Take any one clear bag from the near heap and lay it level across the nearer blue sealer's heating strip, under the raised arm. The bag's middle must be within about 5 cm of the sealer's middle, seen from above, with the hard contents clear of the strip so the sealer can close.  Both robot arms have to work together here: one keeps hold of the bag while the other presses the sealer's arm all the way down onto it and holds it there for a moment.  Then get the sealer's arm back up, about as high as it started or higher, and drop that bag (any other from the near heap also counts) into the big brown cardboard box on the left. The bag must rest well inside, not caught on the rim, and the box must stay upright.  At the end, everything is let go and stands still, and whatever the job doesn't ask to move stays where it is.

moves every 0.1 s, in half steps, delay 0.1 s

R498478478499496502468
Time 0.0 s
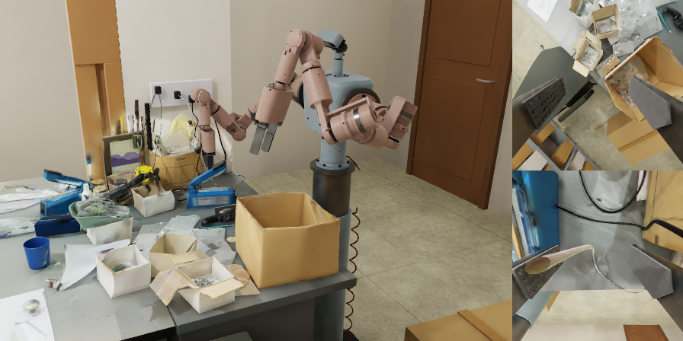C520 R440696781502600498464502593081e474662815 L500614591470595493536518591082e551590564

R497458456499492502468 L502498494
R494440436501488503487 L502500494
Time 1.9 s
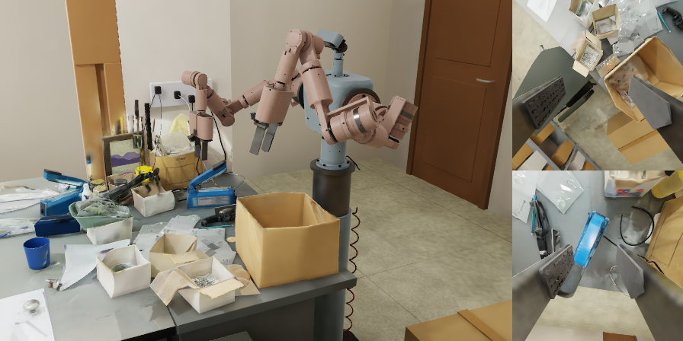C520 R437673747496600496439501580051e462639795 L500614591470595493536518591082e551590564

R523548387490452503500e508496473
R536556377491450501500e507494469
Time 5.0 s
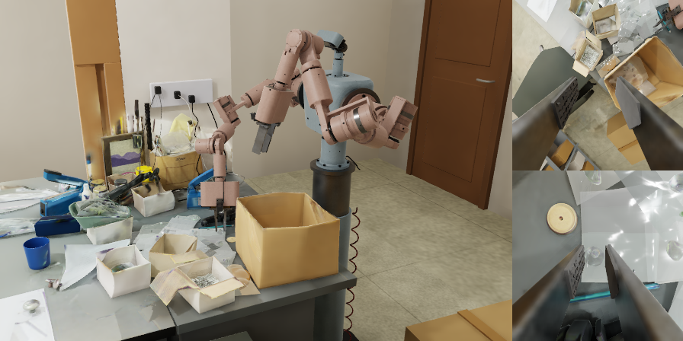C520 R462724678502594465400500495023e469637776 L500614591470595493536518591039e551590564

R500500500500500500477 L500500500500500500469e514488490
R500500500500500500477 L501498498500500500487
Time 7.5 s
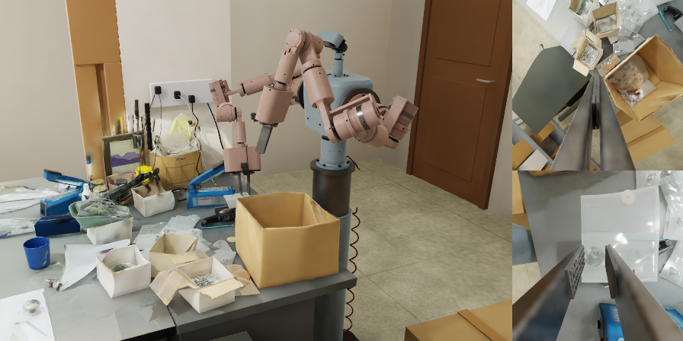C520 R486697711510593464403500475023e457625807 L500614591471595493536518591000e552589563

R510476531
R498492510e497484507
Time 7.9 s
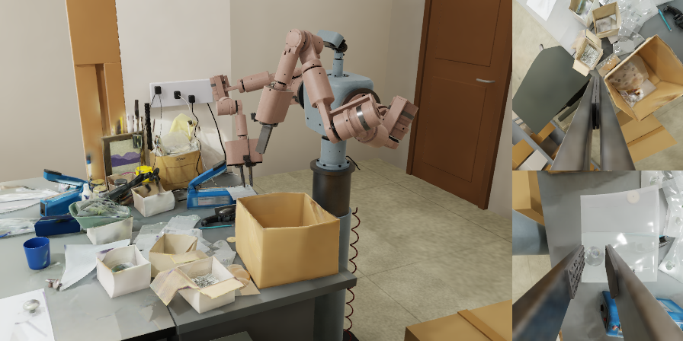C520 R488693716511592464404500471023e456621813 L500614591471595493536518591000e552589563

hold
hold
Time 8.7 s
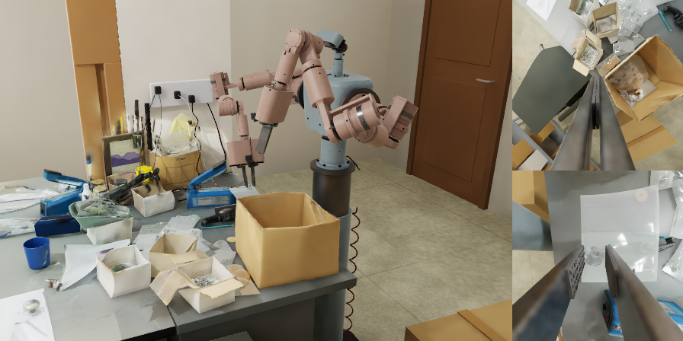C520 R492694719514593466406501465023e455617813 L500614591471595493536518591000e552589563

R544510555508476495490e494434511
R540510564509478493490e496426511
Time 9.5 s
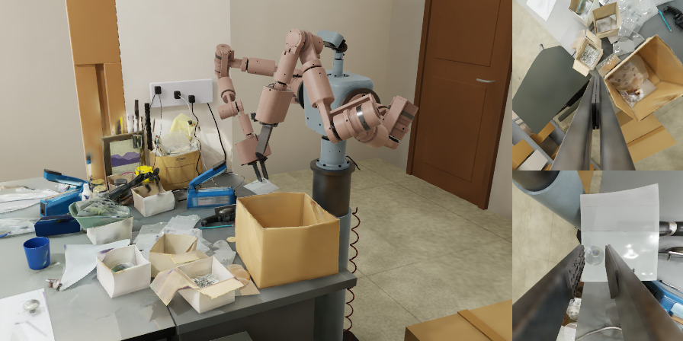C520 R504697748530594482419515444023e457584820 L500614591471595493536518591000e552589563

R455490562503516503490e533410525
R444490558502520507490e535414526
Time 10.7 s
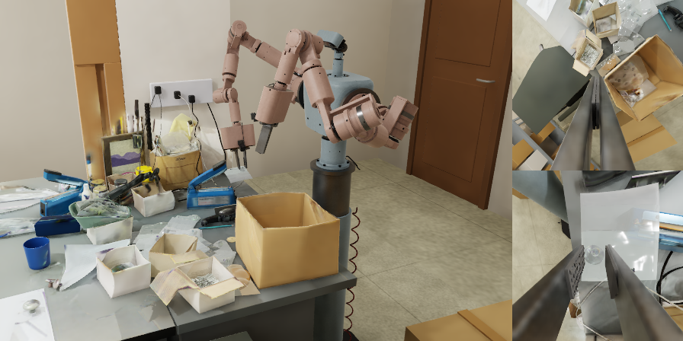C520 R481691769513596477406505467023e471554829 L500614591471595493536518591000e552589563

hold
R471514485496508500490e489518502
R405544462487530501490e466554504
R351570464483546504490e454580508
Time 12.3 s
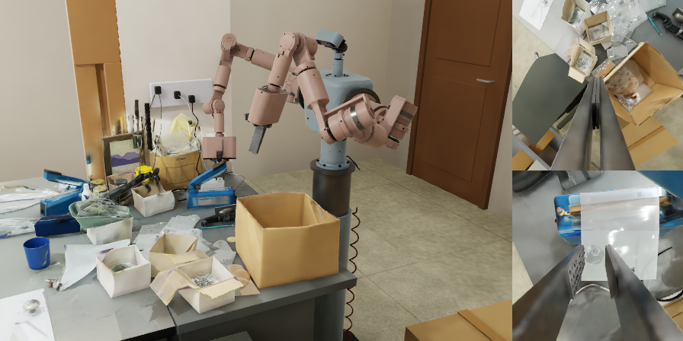C520 R455703764502594466400500493023e464567831 L493617600470595500544514589000e548591566

L407564651522532500500e437544560
L403574673525534501500e435554570
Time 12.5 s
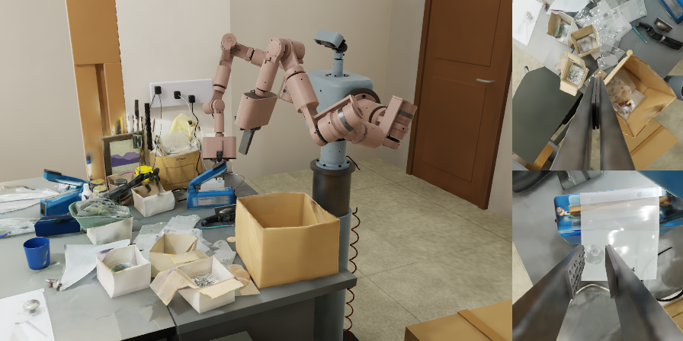C520 R455703764502594466400499493023e464567831 L484622613470595510553508584000e542594572

L402584692527538502500e435562582
L408588705528536504500e438570592
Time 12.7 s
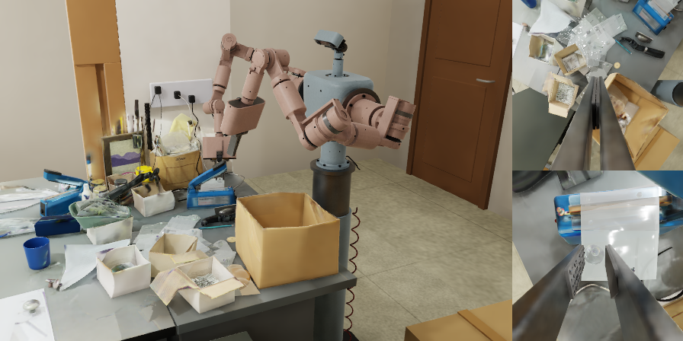C520 R455703764502594466400499493023e464567831 L474630632471593523564501577000e536600579

L418596719529534507500e444580603
L430596726529532509500e455584609
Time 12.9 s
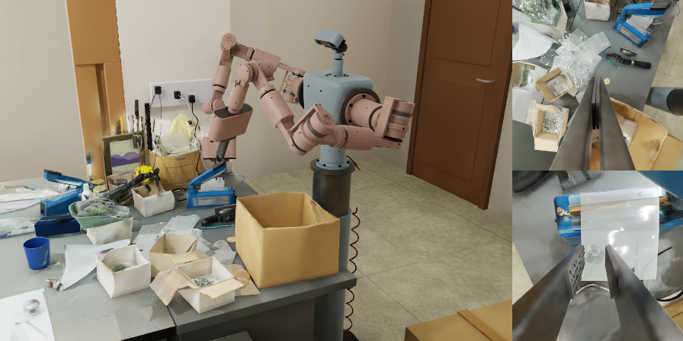C520 R455703764502594466400499493023e464567831 L464639654473589536574495567000e530607589

L443598726528530511500e465584617
L458592726527528512500e477584618
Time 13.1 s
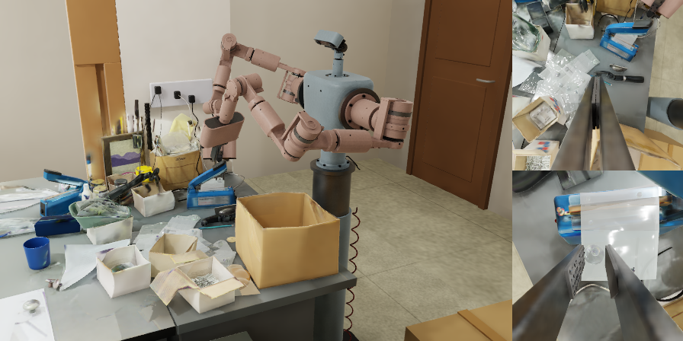C520 R455703764502594466400499493023e464567831 L456648677474584548581492558000e525615600

L474588717527524514500e488582617
L488578703524520515500e500576613
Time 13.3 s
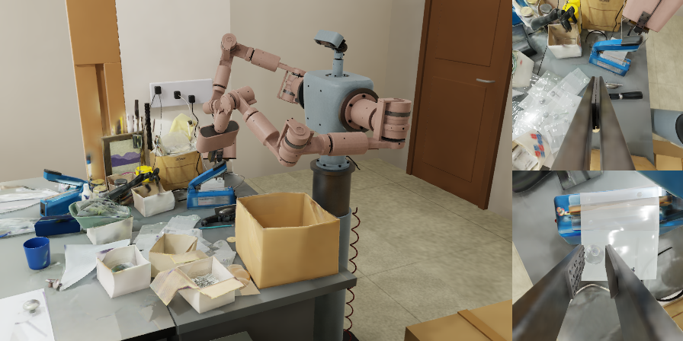C520 R455703764502594466400499493023e464567831 L452657699475577559587491549000e523624612

L501568686520518516500e508566610
L510556668518514515500e513556601
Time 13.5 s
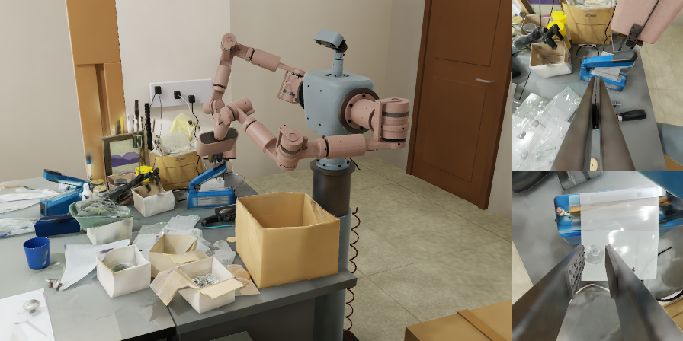C520 R455703764502594466400499493023e464567831 L450664719474570567591494542000e523631623

L514544644517512513500e517546585
L517534615511510511500e516534570
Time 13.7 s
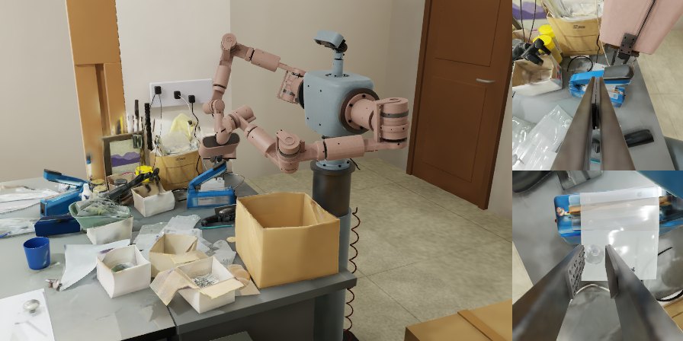C520 R455703764502594466400499493023e464567831 L451669735474564572593496537000e525636633

L514522582508506507500e515524552
L511512549505504504500e510516529
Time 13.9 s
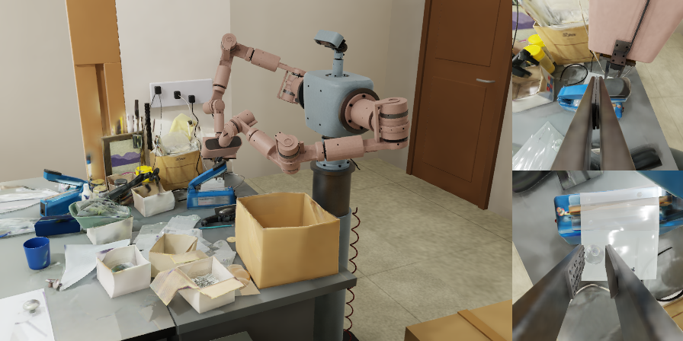C520 R455703764502594466400499493023e464567831 L452672746474560575594499534000e526639639

L506506519e505508510
L502502505
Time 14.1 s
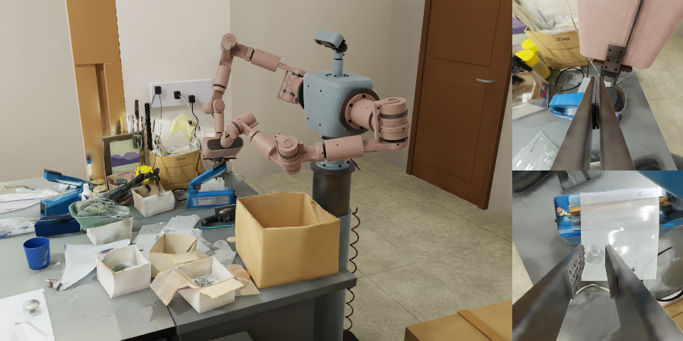C520 R455703764502594466400499493023e464567831 L453673750474559576594499533000e527640642

hold
hold
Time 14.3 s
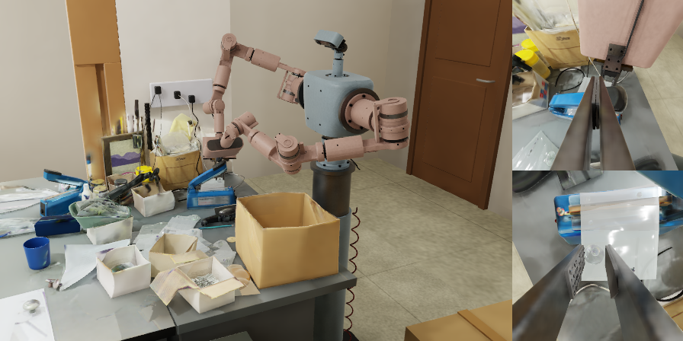C520 R455703764502594466400499493023e464567831 L453673750474559576594499533000e527640642

hold
L506510500
L514518503
L518522503
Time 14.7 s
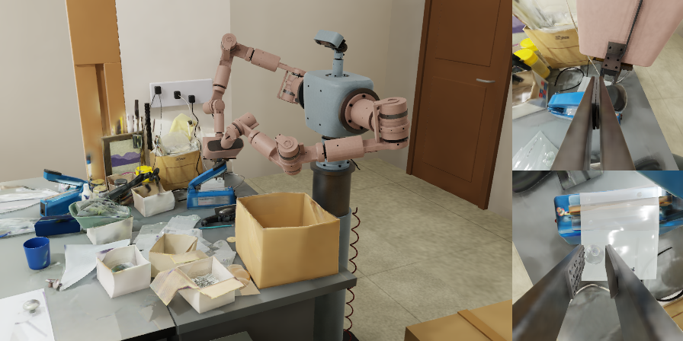C520 R455703764502594466400499493023e464567831 L454675750474559576594499533000e528642642

L518524503
L515524501
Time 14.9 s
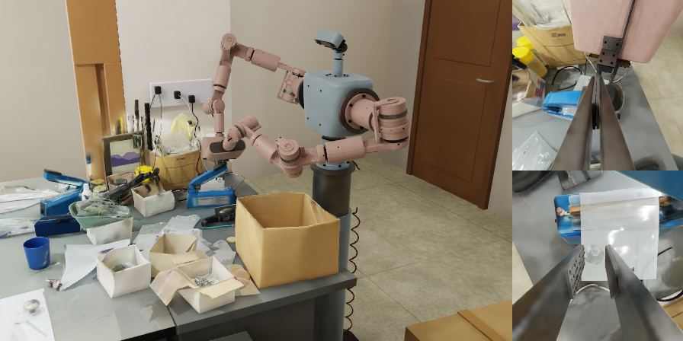C520 R455703764502594466400499493023e464567831 L456677750474559576594499533000e529644642

L515526501
L515526501e519532505
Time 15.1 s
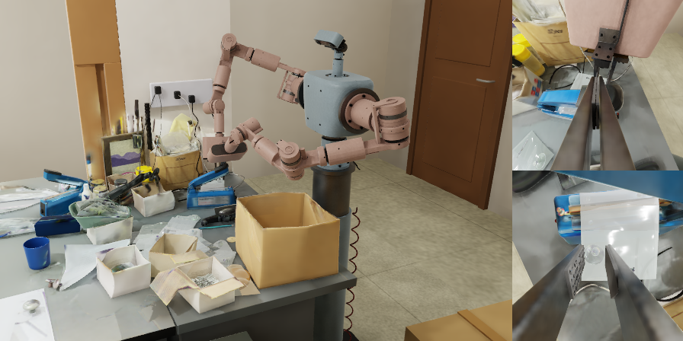C520 R455703764502594466400499493023e464567831 L457679751474559576594499533000e530646642

L515526501e521534508
L510516502
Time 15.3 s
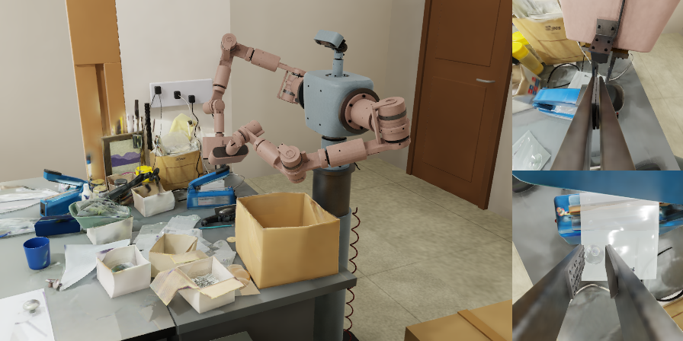C520 R455703764502594466400499493023e464567831 L458681751473559576594499534000e531649642

L508516501
L507518503
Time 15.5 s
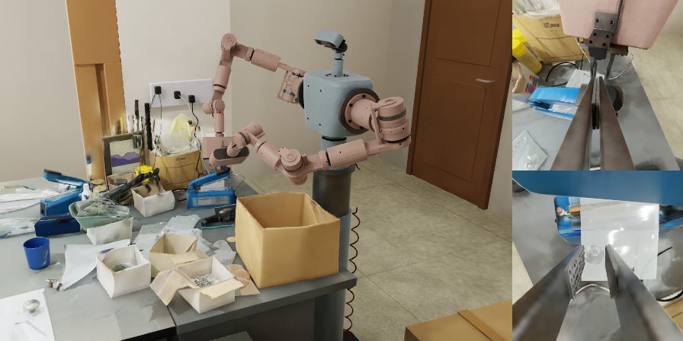C520 R455703764502594466400499493023e464567831 L459683751473558577594499534000e532650642

L508522501
L508518501
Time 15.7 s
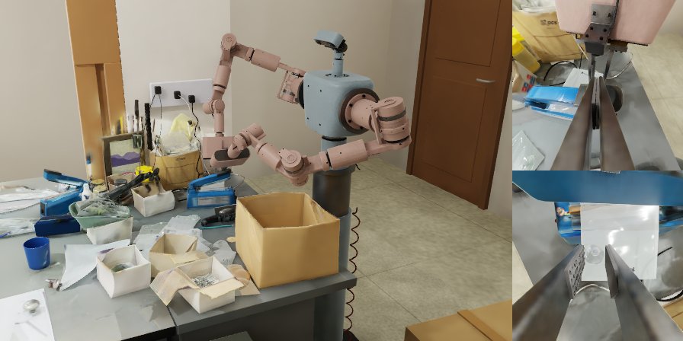C520 R455703764502594466400499493023e464567831 L460685751473558577594499534000e533652643

L506516500
L506516500
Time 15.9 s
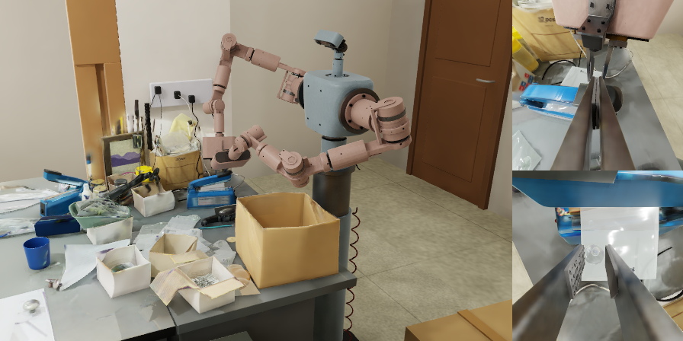C520 R455703764502594466400499493023e464567831 L460686751473558577594499534000e534653642

L504512501e512514507
L502510501e512514509
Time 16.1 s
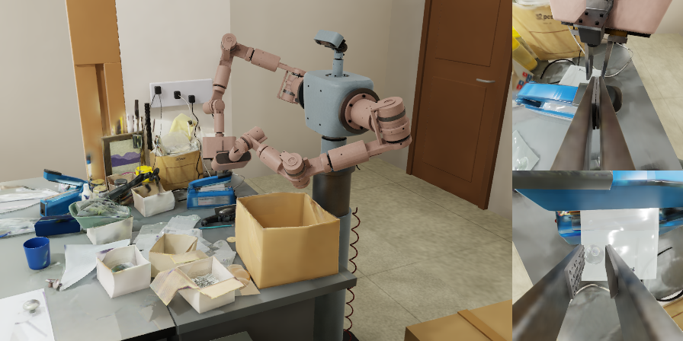C520 R455703764502594466400499493023e464567831 L461688751473558577594499534000e535654643

L504510500
L504512500
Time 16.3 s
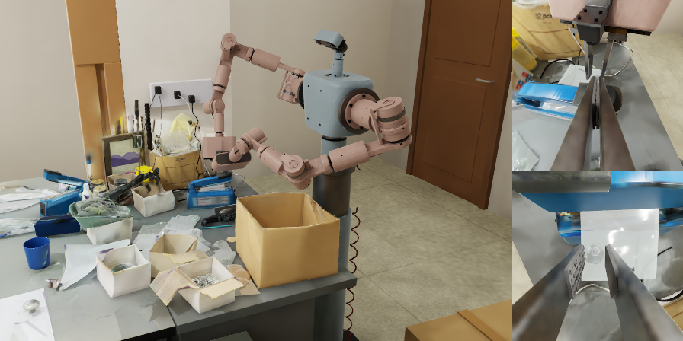C520 R455703764502594466400499493023e464567831 L461688751473558577594499534000e536655643

L503512499
L503510499
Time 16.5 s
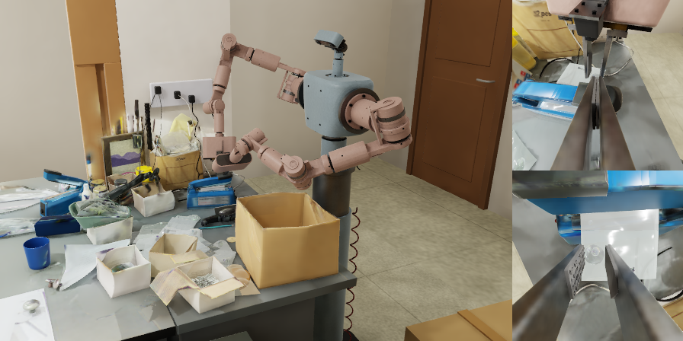C520 R455703764502594466400499493023e464567831 L461689751473558577594500534000e536656644

L502508501
L502508501
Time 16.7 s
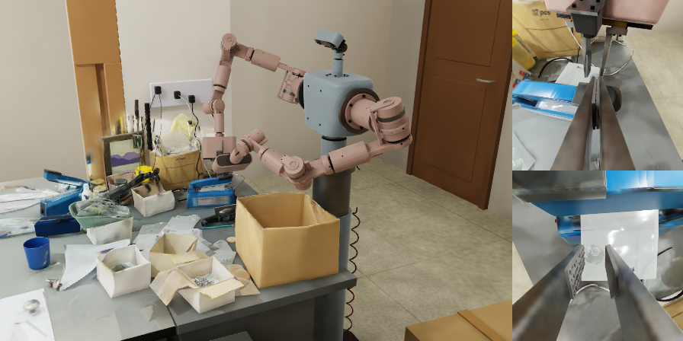C520 R455703764502594466400499493023e464567831 L462690751473558577594500534000e536656644

L503508499
L503506499
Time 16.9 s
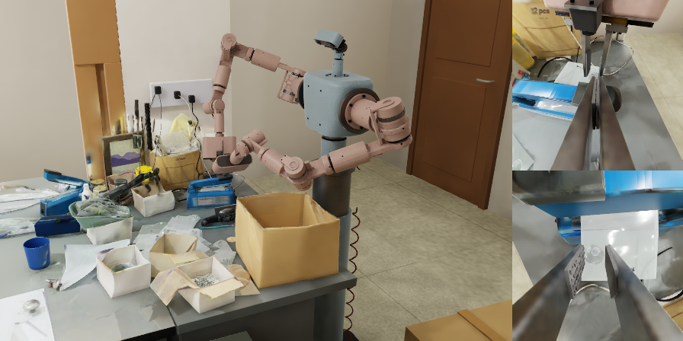C520 R455703764502594466400499493023e464567831 L462691752473558577594499534000e537656644

L502506501
L502506501
